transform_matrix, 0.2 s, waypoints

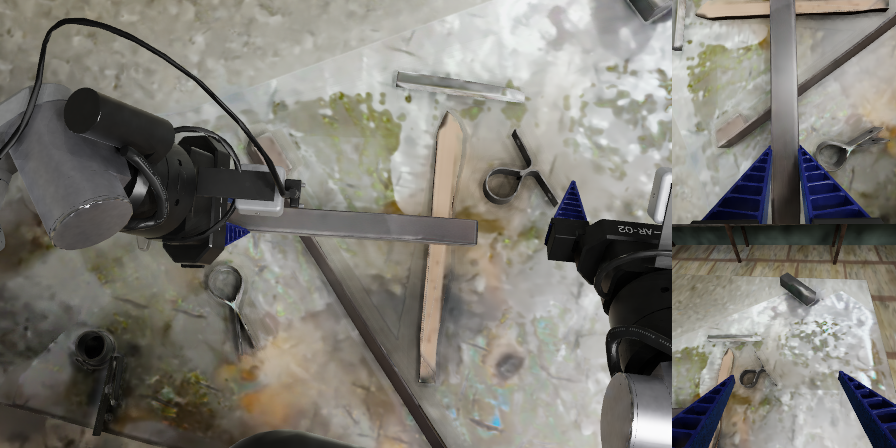R 435 -211 193, 79 14 -59, 15 -99 -4, 103. L 349 144 89, 15 -44 -88, -98 -19 -8, 26. Camera 150 -3 1086, 21 5 -98, 24 -97 0
right matrix: 0.591 0.154 0.792 0.435 0.063 -0.987 0.145 -0.211 0.804 -0.036 -0.594 0.193; gripper: 0.103
left matrix: 0.135 -0.979 0.154 0.349 -0.877 -0.190 -0.441 0.144 0.461 -0.075 -0.884 0.089; gripper: 0.026

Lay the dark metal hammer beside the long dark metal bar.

left matrix: -0.186 -0.980 -0.072 0.234 -0.862 0.198 -0.467 0.107 0.471 -0.025 -0.882 0.076; gripper: 0.000
